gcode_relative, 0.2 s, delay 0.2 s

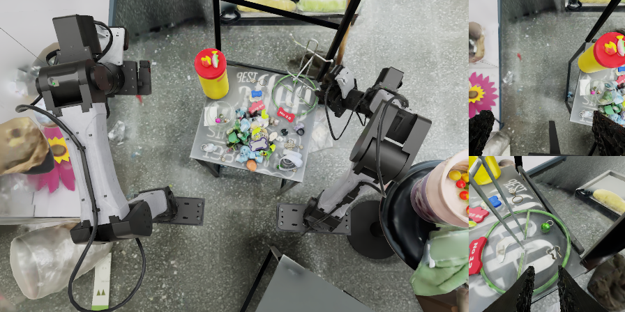R 376 -221 48, 44 72 -53, 81 -58 -11, 25. L 273 261 318, 46 2 -89, 3 -100 -1, 94. Camera -30 -17 982, 20 4 -98, 6 -100 -3

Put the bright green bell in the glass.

T1 G91 G1 X2.3 Y6.5 Z-5.5 A-0.2 B0.4 C0.0 S23.6
